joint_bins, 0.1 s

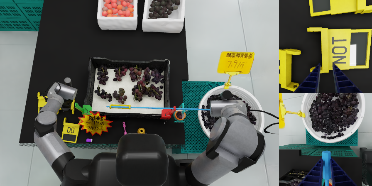R joints 14 -168 20 -123 -149 15 3, 322 -440 317, 20 -32 -93, -98 2 -21, 17. L joints -63 57 -85 -52 86 62 -16, 394 447 48, -8 26 -96, 100 1 -8, 28. Camera 79 -8 1394, 29 -1 -96, 1 -100 2

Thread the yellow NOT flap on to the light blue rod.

128 128 128 128 128 128 128 0 129 127 128 130 128 128 129 71
